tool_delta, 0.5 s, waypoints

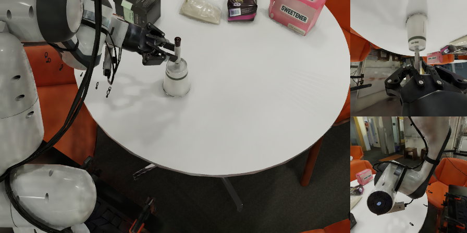R -5 995 800, 86 51 0, 0 1 100, 35. Camera 1162, 0 86 51, 100 0 0

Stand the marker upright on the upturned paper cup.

R495501498500500500553
